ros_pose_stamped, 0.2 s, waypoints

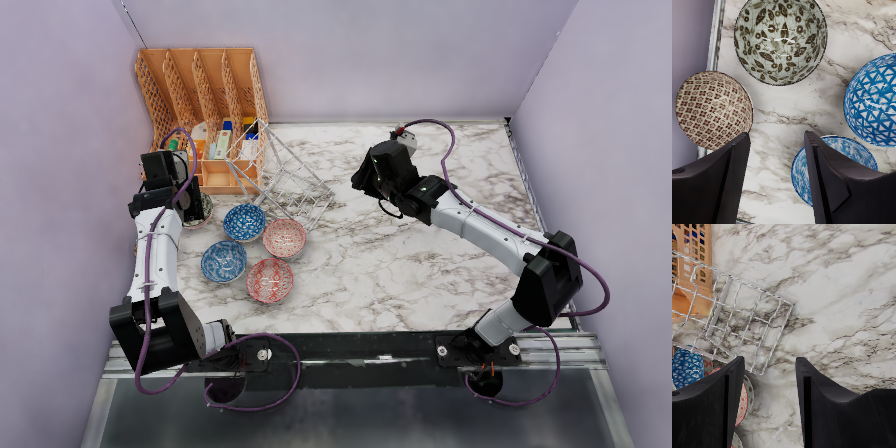R 369 -37 213, 80 24 -54, -5 -89 -46, 44. L 308 404 170, 58 24 -78, 22 -97 -13, 47. Camera -172 45 941, 50 -1 -87, -2 -100 0
right_pose: {position: {x: 0.3690, y: -0.0370, z: 0.2127}, orientation: {x: -0.869, y: 0.130, z: -0.433, w: 0.200}}
right_gripper: {position: 0.0435}
left_pose: {position: {x: 0.3082, y: 0.4039, z: 0.1699}, orientation: {x: -0.940, y: -0.084, z: -0.317, w: 0.098}}
left_gripper: {position: 0.0470}

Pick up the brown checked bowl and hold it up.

right_pose: {position: {x: 0.3967, y: -0.0329, z: 0.2479}, orientation: {x: -0.814, y: 0.226, z: -0.490, w: 0.217}}
right_gripper: {position: 0.0418}
left_pose: {position: {x: 0.3043, y: 0.4335, z: 0.1554}, orientation: {x: -0.939, y: -0.070, z: -0.312, w: 0.126}}
left_gripper: {position: 0.0460}
